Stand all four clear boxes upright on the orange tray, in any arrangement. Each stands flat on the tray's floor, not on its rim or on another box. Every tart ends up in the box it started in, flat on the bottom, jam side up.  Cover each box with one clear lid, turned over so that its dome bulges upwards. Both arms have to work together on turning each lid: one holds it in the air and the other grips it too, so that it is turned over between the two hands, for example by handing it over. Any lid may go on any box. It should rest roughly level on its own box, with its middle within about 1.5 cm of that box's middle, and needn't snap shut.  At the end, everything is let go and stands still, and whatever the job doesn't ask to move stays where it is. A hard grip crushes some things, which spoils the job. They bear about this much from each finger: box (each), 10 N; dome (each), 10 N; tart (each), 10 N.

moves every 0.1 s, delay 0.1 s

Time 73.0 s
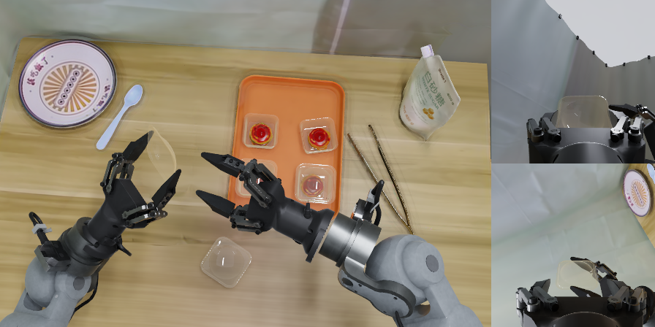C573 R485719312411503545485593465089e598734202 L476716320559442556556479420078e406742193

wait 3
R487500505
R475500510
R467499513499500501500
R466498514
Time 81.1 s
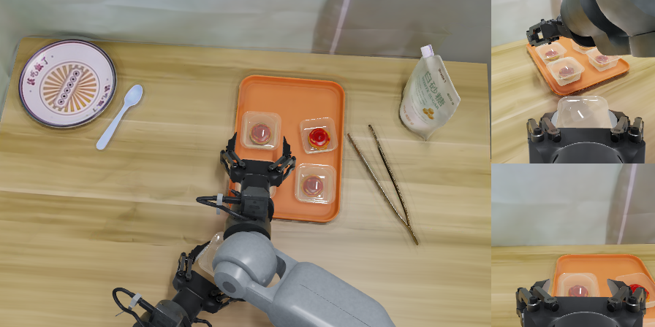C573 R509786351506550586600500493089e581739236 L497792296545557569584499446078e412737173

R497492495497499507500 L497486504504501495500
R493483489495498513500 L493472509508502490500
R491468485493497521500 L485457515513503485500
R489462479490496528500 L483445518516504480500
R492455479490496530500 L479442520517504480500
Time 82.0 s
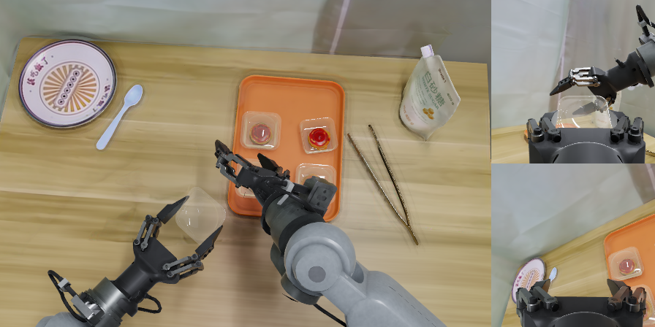C573 R497758334453556568573568494089e597733223 L486748309568491573571481432078e402734176

R494459479489497529500e514494474 L480444521517504479500e512518524
R492458479489496529500e510496474 L480445522517503480500
R493461479489497529500 L480446521517503480500
R492460480489497530500 L485460517513503485500
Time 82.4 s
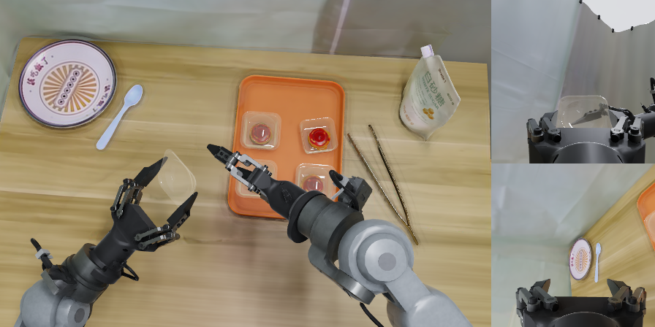C573 R491740325427539556537592484089e602731213 L478723316563452561559478422078e406740185

R491462478488497530500 L490473513509502490500
R493465480488497528500 L495487507504500495500e514508509
R492466480489497527500 L499498503e512505501
R493474485491498521500
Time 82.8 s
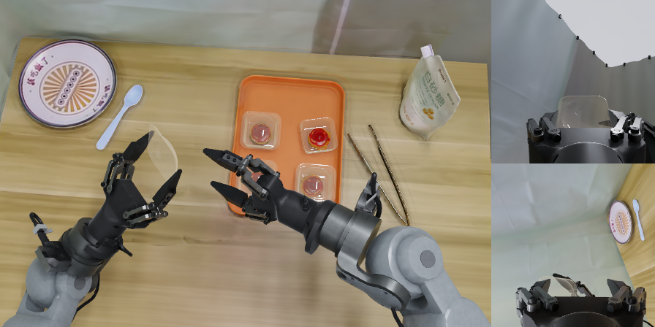C573 R487723315412512547497596471089e602732205 L476716320558442557556479420078e409743192

R494483489493498515500
R497492496497499508500
hold
hold
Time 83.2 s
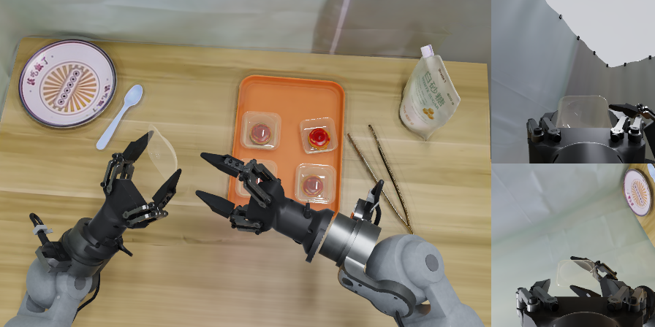C573 R485719312410502544485593465089e600734203 L476716320559442557557479420078e410744192

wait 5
R488500505499499501500
R476500510
R467499514499498501500
R465497514
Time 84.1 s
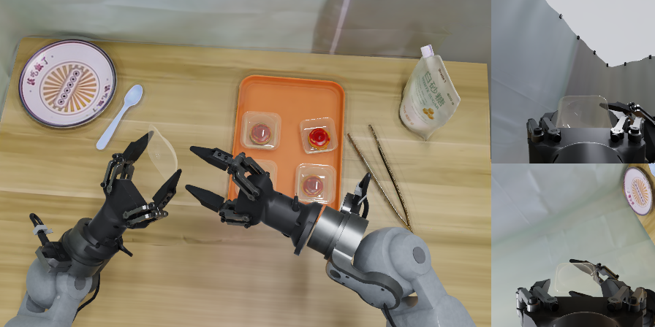C573 R478720316410503543485592464089e595737207 L476716320559442557557479420078e410744192

R472497512500499501495
R479497508501499501495
R489499505500500500495
R496499502500500500495e492504500
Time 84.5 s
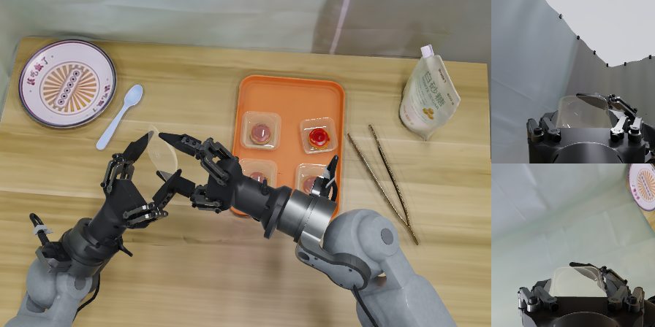C573 R470720320410502543485592464084e588741214 L476716320559442557557479420078e410744192

R499499500500500500495e495503498
R499499500500500501495
R500500499500500500495
R500500500500500500495
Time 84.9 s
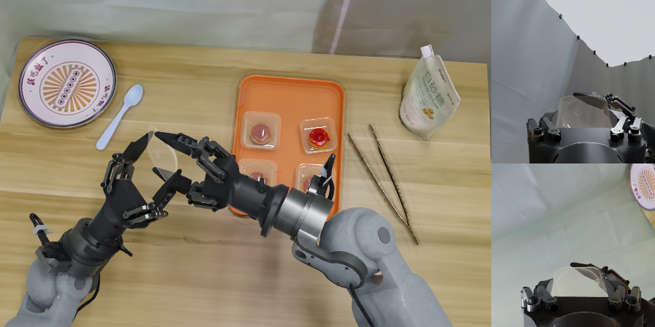C573 R469719320410501543484592464078e587742214 L476716320559442557557479420078e410744192

hold
hold
hold
R500500499500500500508
L500499500500501500514
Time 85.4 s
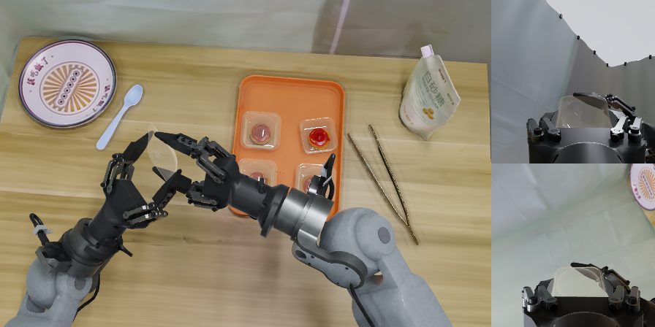C573 R469719320410501543484592464078e587742214 L476716320559442557557479420078e410744192

L500499500500500500512
L499499501500500500509
hold
hold
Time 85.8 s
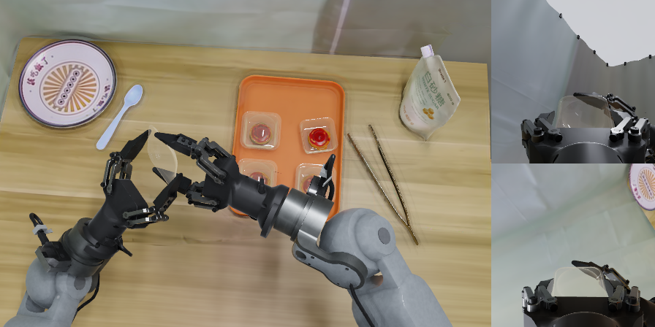C573 R469719320410501543484592464078e587742214 L476716320559442557556479420089e410743191

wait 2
L494506494
L488511488
R509510505503501493500 L480523481
R518520509507501487500 L475528476e504494478
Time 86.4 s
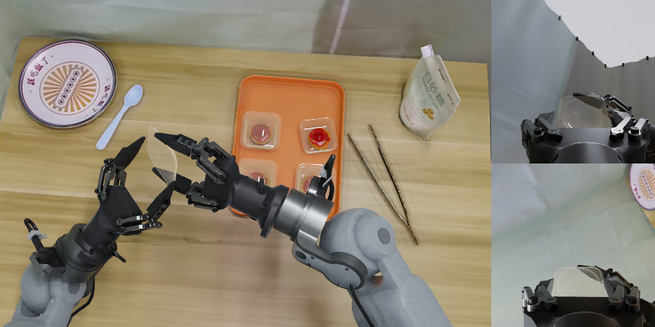C573 R470721320410504543488593465078e589740214 L472719315559441556556480419089e409742188

R531531515511502479500 L473531475e508495477
R539540518514502473500 L473529477
R544542520515502471500 L479523483
R544542520516502471500 L486518487
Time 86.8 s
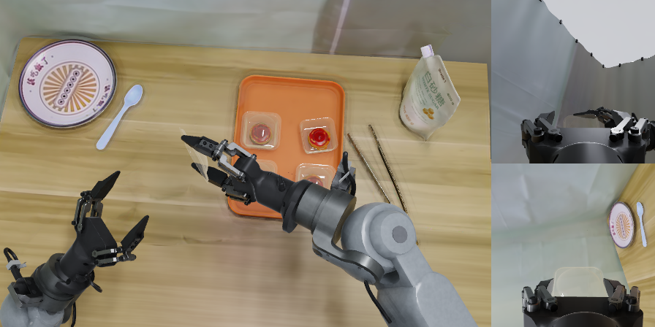C573 R485736327417527549521596483078e597735216 L462730306559442556556479420089e410740181

R543543519515502470500e529476506 L493509493e511502494
R542544517515502471500e527475506 L497505498e514504496
R543543517515502471500
R543545516514502470500
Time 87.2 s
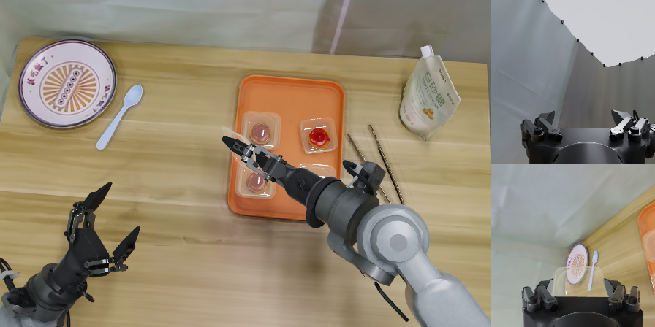C573 R503754334435547560560580501078e606727217 L460732304559442556556479420089e412740179

R542544518514502471500
R541544518514502471500
R541546517514502471500
R541546516514502471500
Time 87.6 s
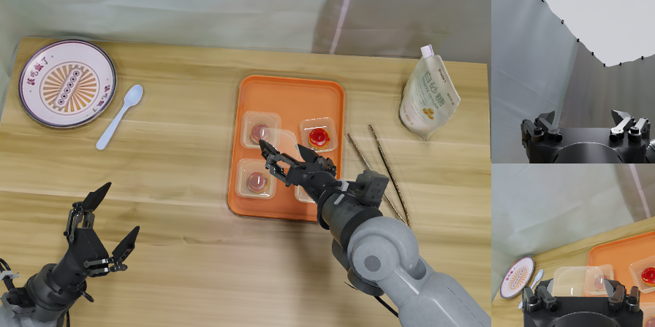C573 R520771342461555574588545513078e609725217 L460732304559442557556479420089e412740179

R540546515513502472500
R537545514513502474500
R528536511509501480500
R520529507506501485500
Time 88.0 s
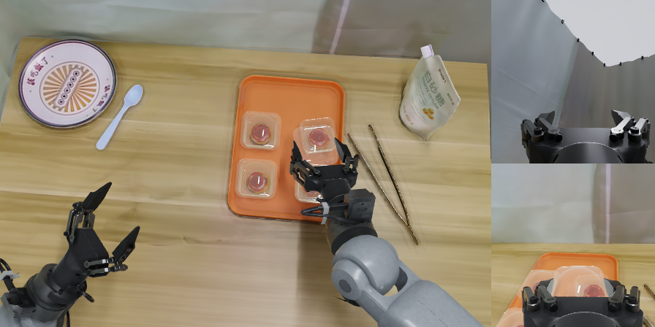C573 R536787348484552584599507515078e608726218 L460732304559442557556479420089e412740179

R510512506504501493500
R501506500
hold
hold
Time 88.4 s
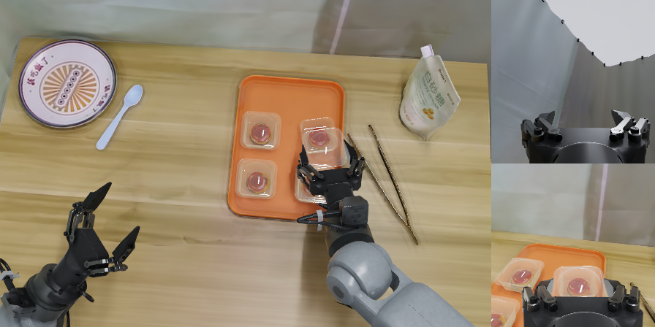C573 R539790349487550586599500515078e606727220 L460732304559442557556479420089e412740179

R498507512
R496514523
R496518524
R496518521
R497516513
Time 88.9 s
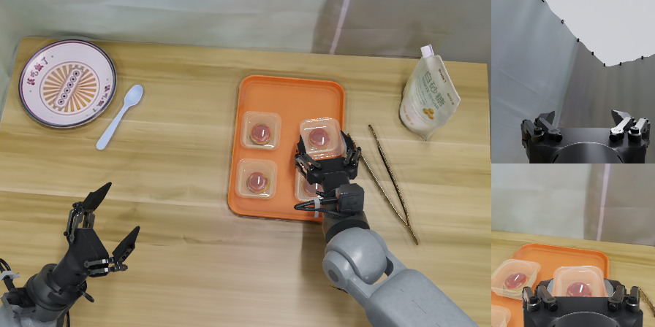C573 R538796357487550586599500515078e602730223 L460732304559442557556479420089e412740179

R498512507
R499506502500500500514
R499503501500500500512
R500501501500500500509
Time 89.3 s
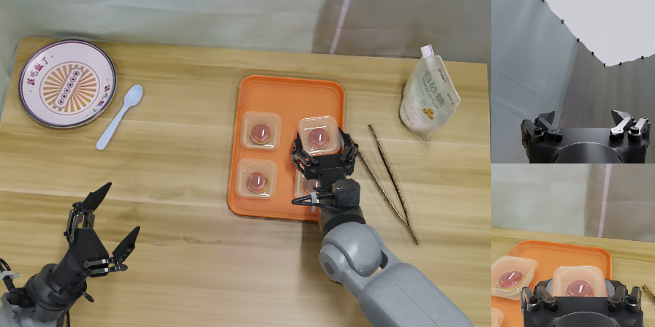C573 R537799359487550586599500514087e599731225 L460732304559442557556479420089e412740179

hold
hold
hold
R501491491
R502482481
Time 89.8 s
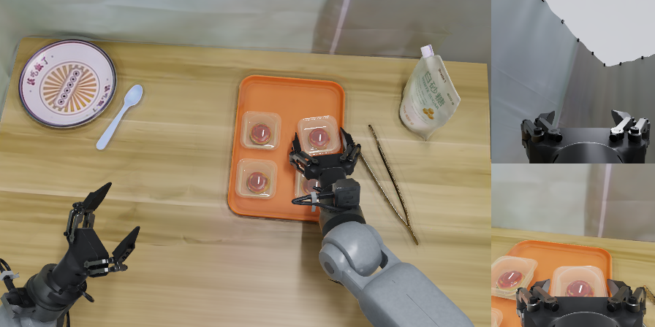C573 R537798358488549586599500514089e601730224 L460732304559442557556479420089e412740179

R505468471
R508458466
R507456458
R507460451
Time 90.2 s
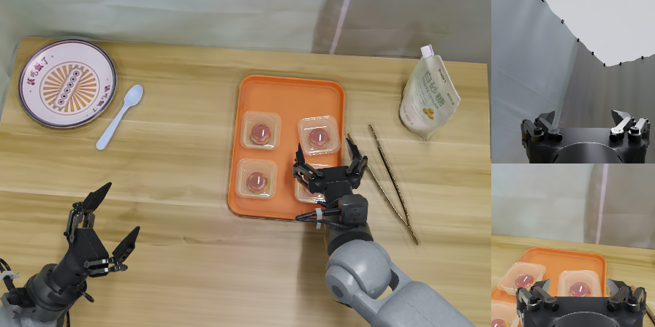C573 R539783345488549586599500514089e609724216 L460732304559442557556479420089e412740179

R506471445
R505476444e524472469
R503485454e517477476
R502490466
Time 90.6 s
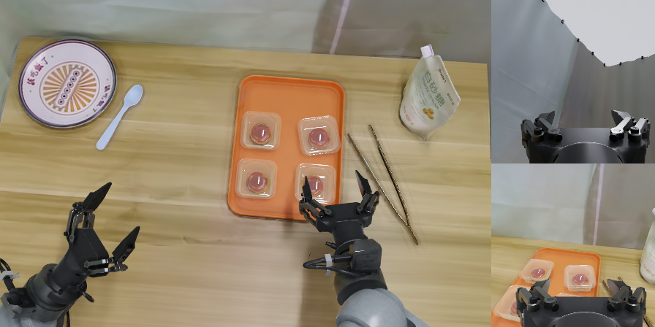C573 R540772325487549586599500514089e618714207 L460732304559442557556479420089e412740179

R503496483
R502499494
hold
hold
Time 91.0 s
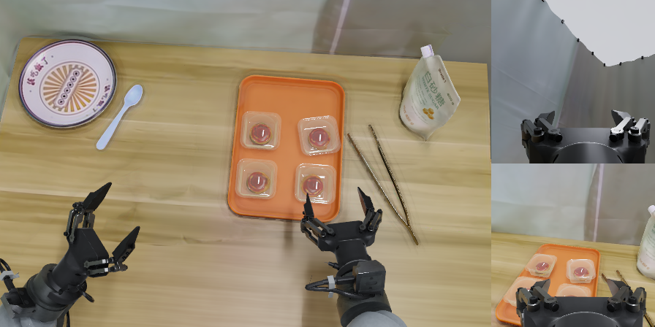C573 R540771321487550586599500515089e620711204 L460732304559442557556479420089e412740179

hold
hold
hold
hold
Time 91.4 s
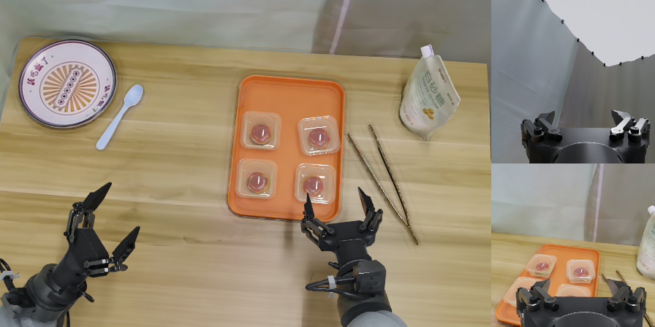C573 R540771321487550586599500515089e620711204 L460732304559442557556479420089e412740179

hold
hold
hold
hold
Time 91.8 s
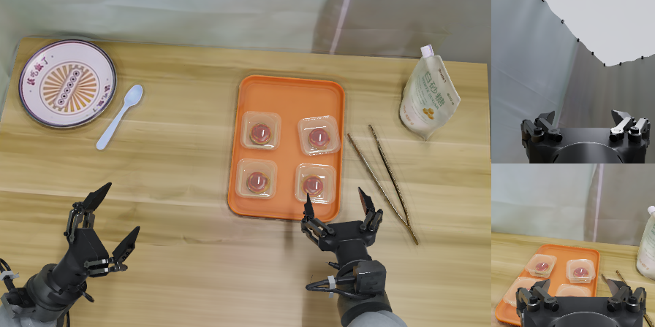C573 R540771321487550586599500515089e620711204 L460732304559442557556479420089e412740179

hold
hold
hold
hold
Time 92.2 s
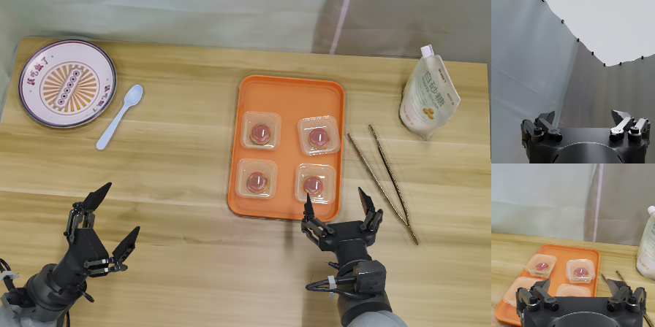C573 R540771321487550586599500514089e620711204 L460732304559442557556479420089e412740179

done
